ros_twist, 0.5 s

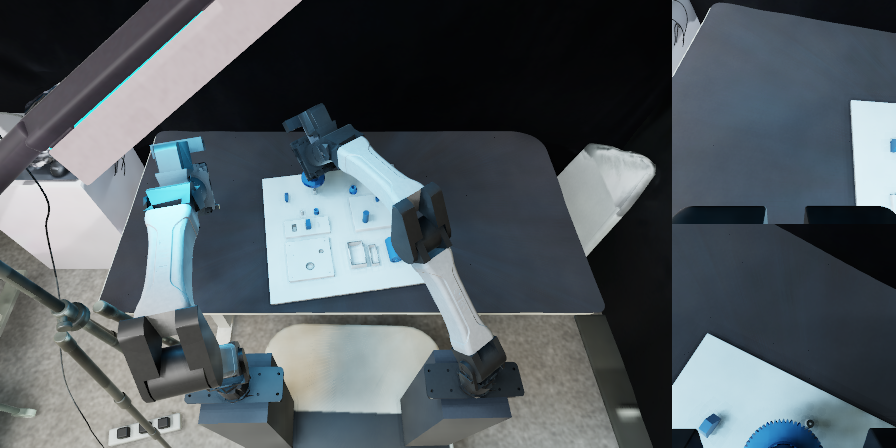R 504 88 93, 53 36 -76, 56 -83 0, 30. L 329 317 197, 70 15 -70, 21 -98 0, 0. Camera -194 41 917, 55 -1 -84, -2 -100 0

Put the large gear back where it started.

right_twist: {linear: {x: 0.025, y: -0.077, z: 0.015}, angular: {x: -0.01, y: 0.02, z: -0.12}}
right_gripper: {position: 0.000}
left_twist: {linear: {x: 0.012, y: -0.060, z: 0.001}, angular: {x: 0.00, y: -0.05, z: -0.01}}
left_gripper: {position: 0.031}
